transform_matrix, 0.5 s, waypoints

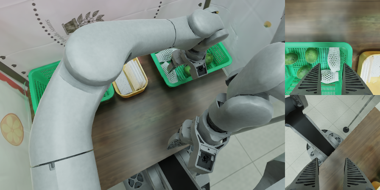R 103 -22 226, -13 21 -97, 73 68 5, 83. L 419 -205 134, 22 -3 -97, 7 100 -2, 68. Camera 134 108 827, 32 -16 -93, -44 -90 0
right matrix: -0.674 0.728 -0.127 0.103 0.699 0.684 0.210 -0.022 0.240 0.053 -0.969 0.226; gripper: 0.083
left matrix: -0.973 0.068 0.222 0.419 0.063 0.998 -0.031 -0.205 -0.224 -0.017 -0.975 0.134; gripper: 0.068

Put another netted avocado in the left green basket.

right matrix: -0.674 0.727 -0.127 0.103 0.698 0.684 0.210 -0.022 0.240 0.053 -0.969 0.226; gripper: 0.085
left matrix: -0.976 0.015 0.216 0.419 0.015 1.000 -0.003 -0.205 -0.216 0.000 -0.976 0.051
